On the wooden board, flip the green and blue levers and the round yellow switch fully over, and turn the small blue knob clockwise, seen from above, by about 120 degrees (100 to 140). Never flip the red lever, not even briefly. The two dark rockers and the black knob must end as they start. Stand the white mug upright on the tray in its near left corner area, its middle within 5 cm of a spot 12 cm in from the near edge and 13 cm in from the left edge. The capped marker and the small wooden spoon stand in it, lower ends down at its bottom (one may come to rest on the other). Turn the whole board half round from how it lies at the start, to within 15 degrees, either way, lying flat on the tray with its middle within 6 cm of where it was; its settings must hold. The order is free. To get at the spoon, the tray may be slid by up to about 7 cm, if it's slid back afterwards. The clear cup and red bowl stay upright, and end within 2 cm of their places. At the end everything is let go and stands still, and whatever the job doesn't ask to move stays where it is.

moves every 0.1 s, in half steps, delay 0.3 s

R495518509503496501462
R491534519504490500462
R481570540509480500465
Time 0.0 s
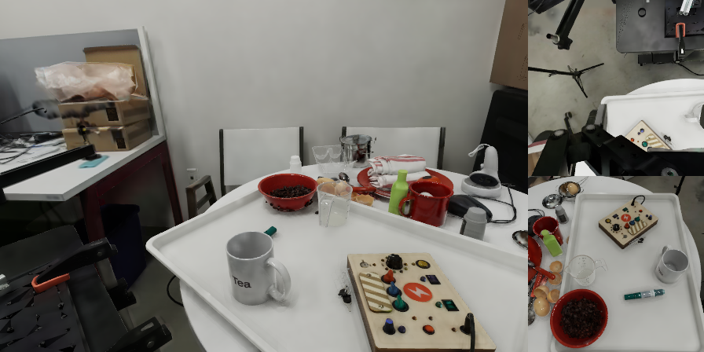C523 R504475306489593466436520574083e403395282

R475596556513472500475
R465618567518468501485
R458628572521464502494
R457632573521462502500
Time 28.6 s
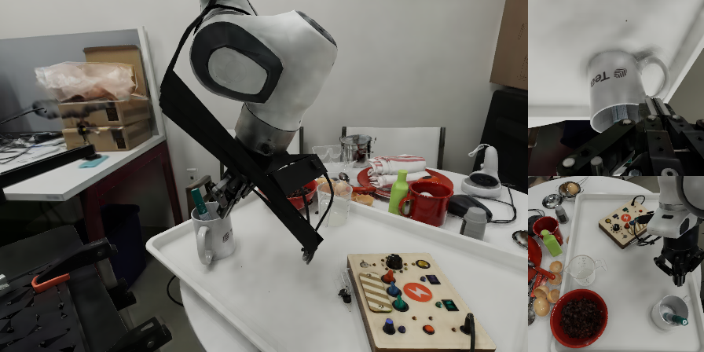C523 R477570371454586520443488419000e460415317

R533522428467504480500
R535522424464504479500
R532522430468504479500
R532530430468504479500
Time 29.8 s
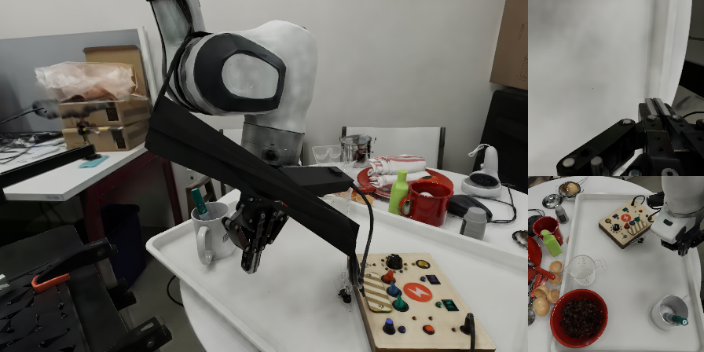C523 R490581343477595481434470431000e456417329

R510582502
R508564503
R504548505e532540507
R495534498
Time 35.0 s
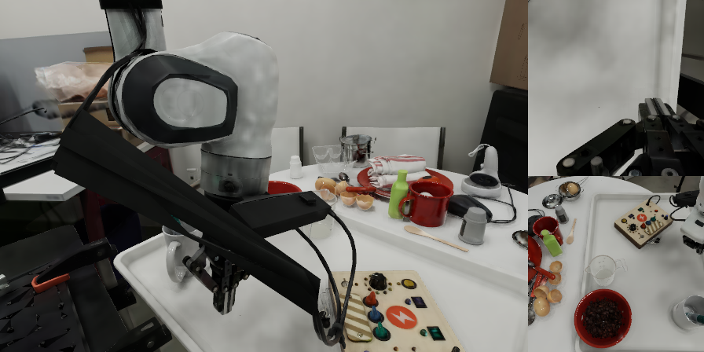C523 R483582330484597483430476432000e455414325

R567484531511500495500
R577482537513500494500
R564486534512500497500
R568486537513500494500
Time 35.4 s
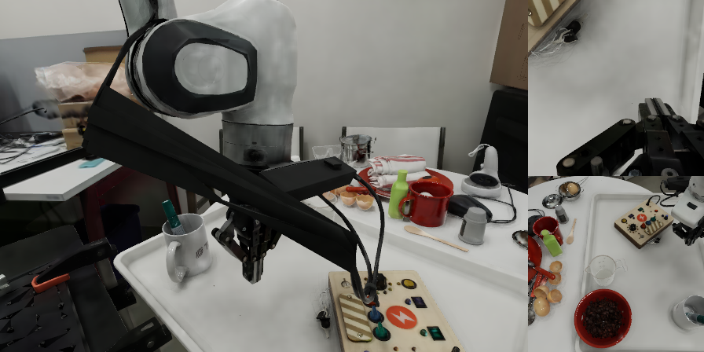C523 R493576335490599488429485432000e452411321

R569486541513500494500
R578486545515500493500e530512479
R566492538513500494500e528512480
R570496538515500493500
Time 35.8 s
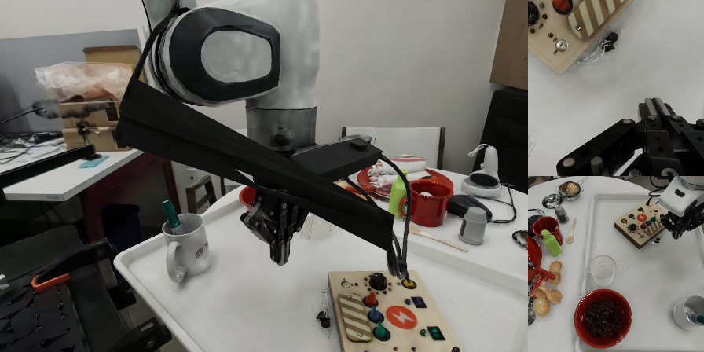C523 R504572341496600494427493432000e454411319

R577502537514500491500
R586504544515500489500
R573512539514500491500
R577520542514500491500
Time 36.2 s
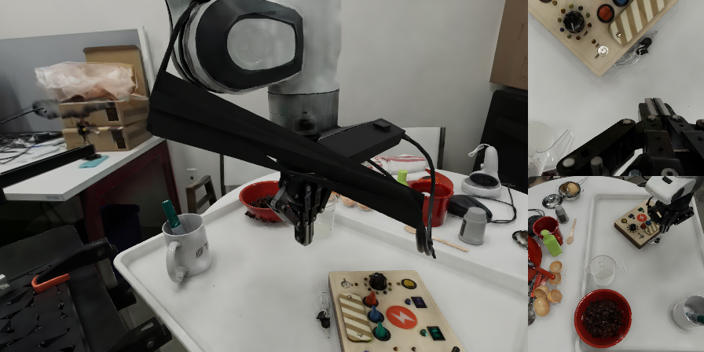C523 R514568347500600500426501432000e456411317

R581526546515500491500
R592528550516500488500
R577530542514500491500
R579532543515500491500
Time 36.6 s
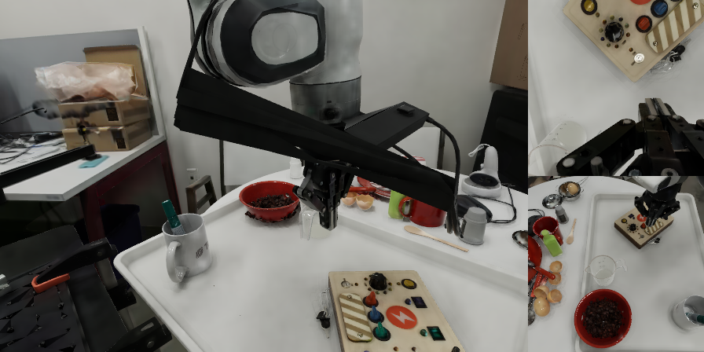C523 R525566352506600506426509433000e459413316

R583534545515500491500
R592534552517502490500
R579534543515502491500
R582536544515502491500
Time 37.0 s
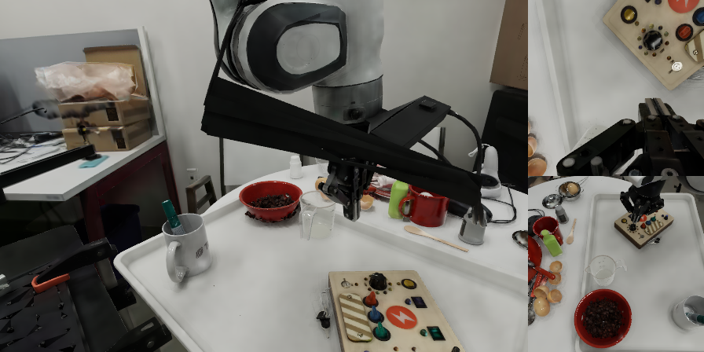C523 R534566357512599512426516434000e463416316

R585538546517500490500
R592536552518500487500
R580536544515500491500
R582536544515502491500
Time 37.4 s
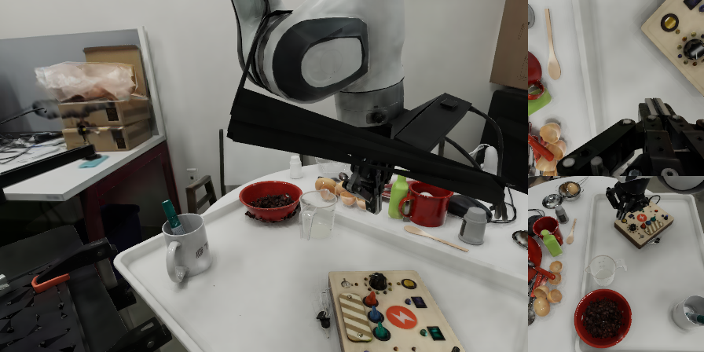C523 R546567364518597518427526437000e469422316

R585536546517502490500
R595536553518502487500
R580536544517502490500
R584540543517502490500
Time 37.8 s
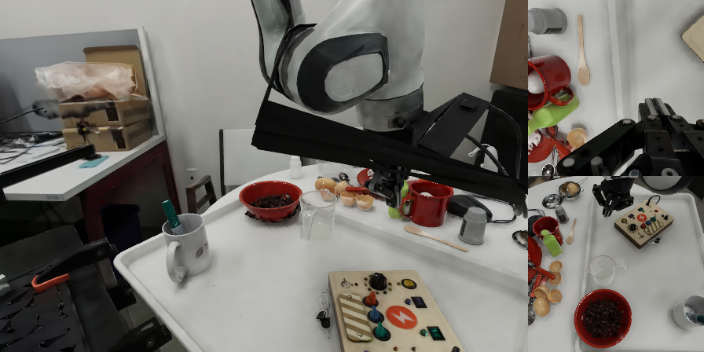C523 R557568370524594524429534439000e474428315

R587542546517504490500
R596544550518504487500
R577542542515504491500
R572556542514502491500e546602494
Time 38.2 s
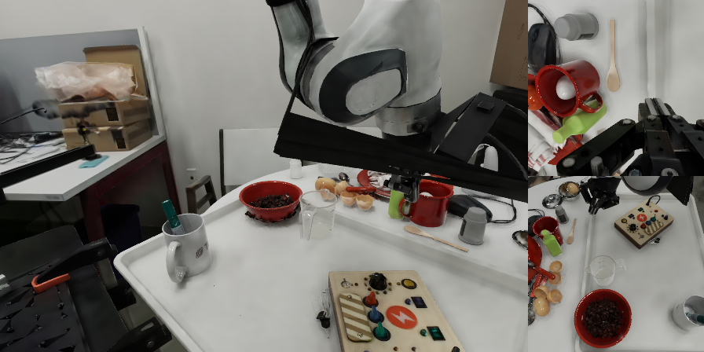C523 R566569375529591529430540441000e478435315

R572570542512502492500e545614497
R565568536513502494500
R562584535511504495500
R555592532510504498500
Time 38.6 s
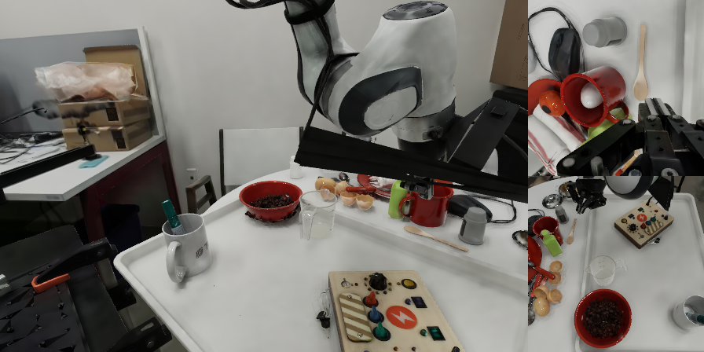C523 R576571381533588533432547444000e483443316

R547590529508504498500
R539586526506504499500
R531578523504504500500
R526570519
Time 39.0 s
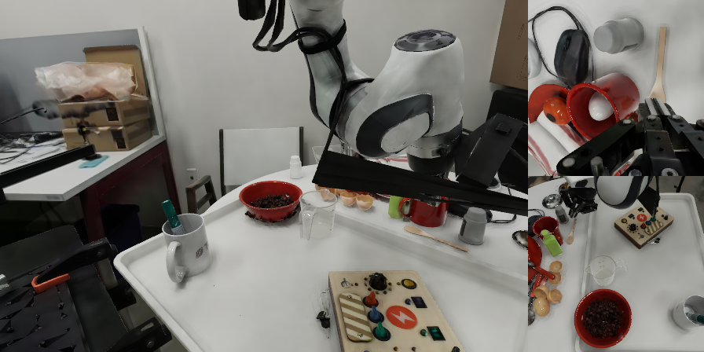C523 R583578385535587536433550445000e486454317

R521558512
R516554506
R514550502
R511550499
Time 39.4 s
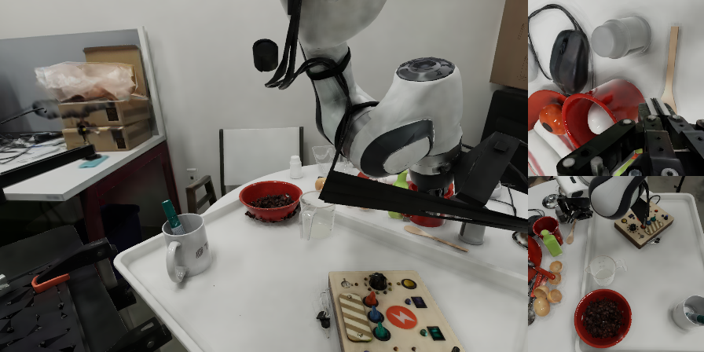C523 R586585389536586537434552446000e488464319

R511552499
R508552498
R507552497
R506546495
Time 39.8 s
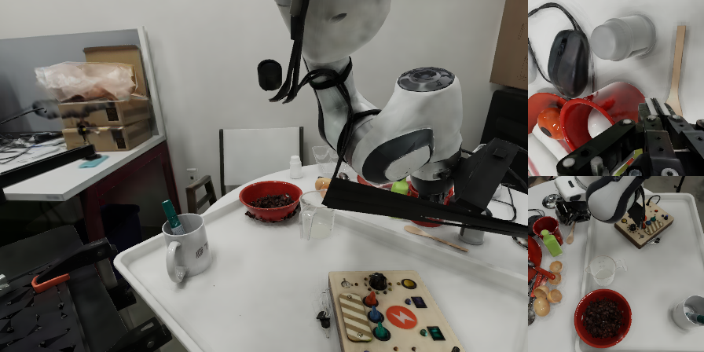C523 R587588391536585538434552446000e488468320

R506540493
R505536491
R503532492
R502532490
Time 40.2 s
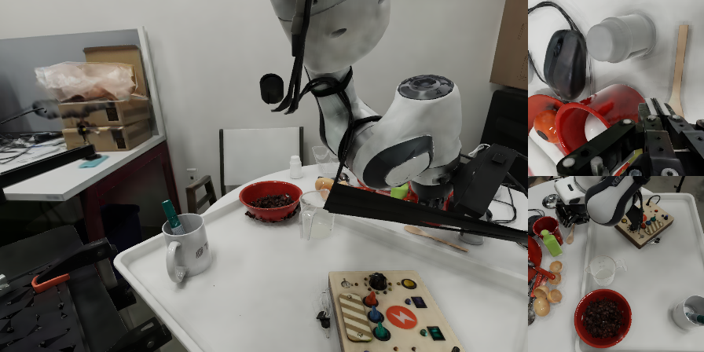C523 R588591391537585538434552447000e488471320

R502528490
R501522493
R503512497
hold
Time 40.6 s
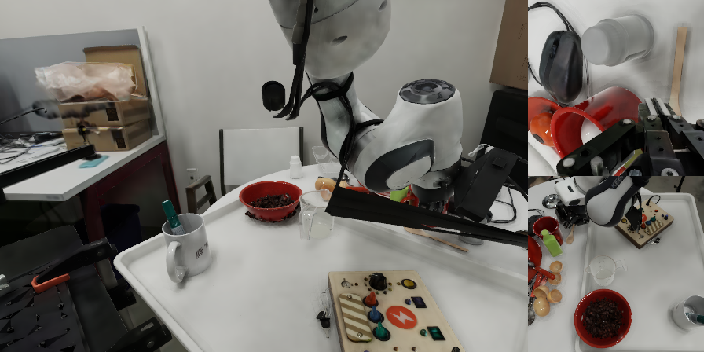C523 R588593391536586537433551446000e488473320

R502496499
R500494500
R498494501
R496496500
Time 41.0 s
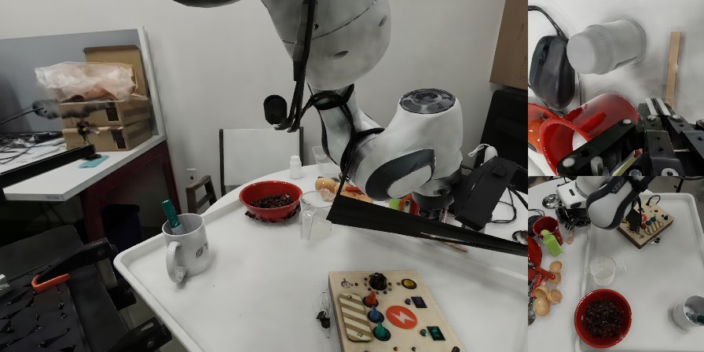C523 R589596390536586537433551447000e488476320

R496496500
R496496500
R496496500
R496496500
R496496500
R496498500
R495498498
R495498498
R495498498
R495500498
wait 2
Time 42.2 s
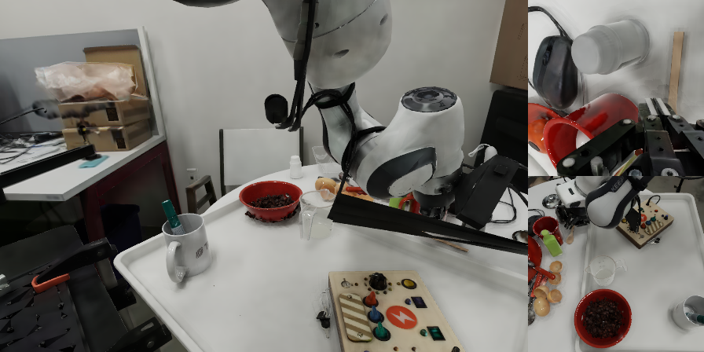C523 R589595390536586537432551447000e488476320

hold
hold
hold
hold
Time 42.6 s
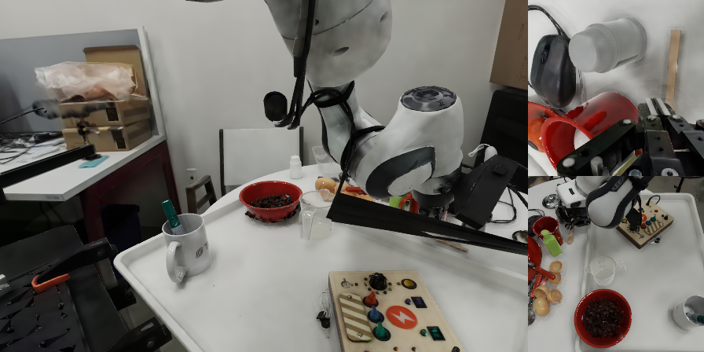C523 R588595390535586537432551447000e488475320

R507508501
R511518504
R513524505
R514530507
R516530506
R517530508
R518528509
R518526509
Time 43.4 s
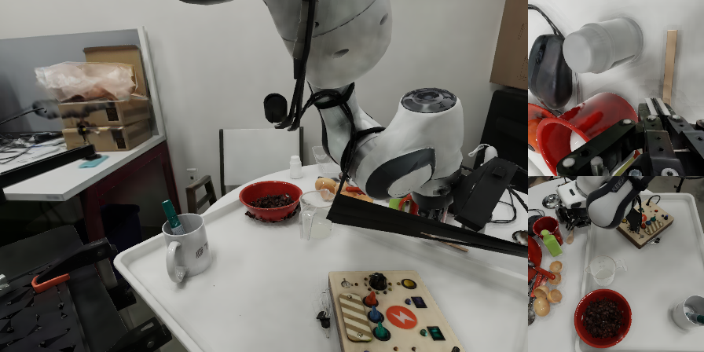C523 R588597390535586537432550447000e488476320

R509522505495500498500
R499518498489500501500
R490516493483500501500
R483514486477502502500
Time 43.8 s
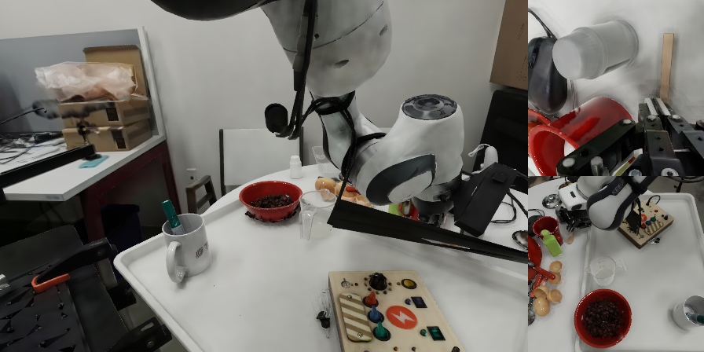C523 R588599390534586537432550447000e488478321

R473514479473502504500
R466514474472504506500
R460514470472504506500
R457514469473504508500
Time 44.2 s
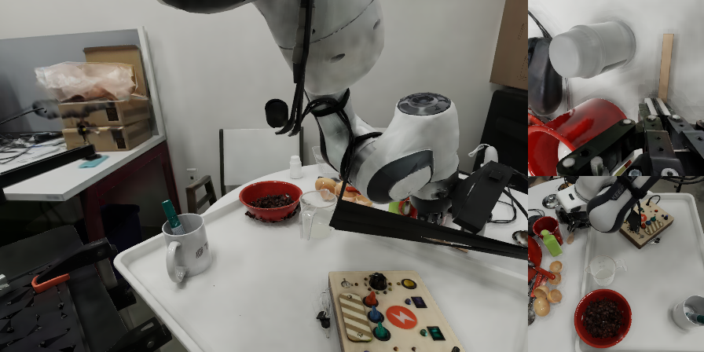C523 R587599389535588531432547444000e487477324

R461510472479502507500
R468506479486502504500
R477492484493502503500
R482480489
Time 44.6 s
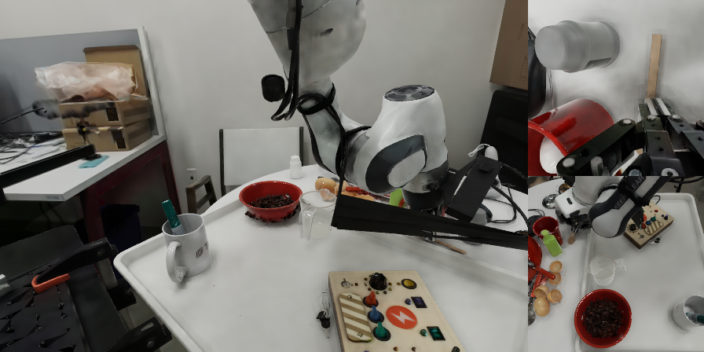C523 R584600386533592520431539439000e484473330

R486468493
R491456500
R496458502489502501500
R499464498478504501500
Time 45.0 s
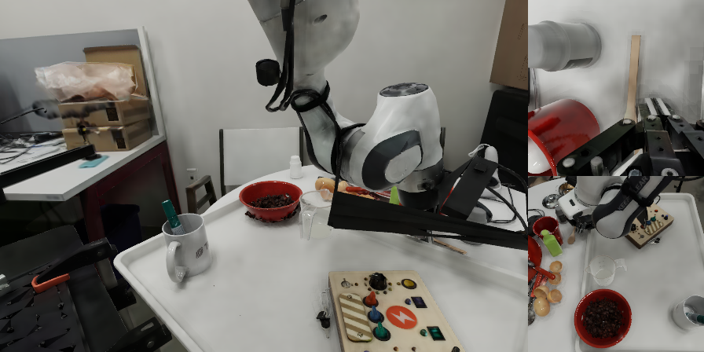C523 R581599383532593517430535438000e483468331

R502474499468504502524
R503478503465504501524
R509488509462504500520
R516498510462504500511
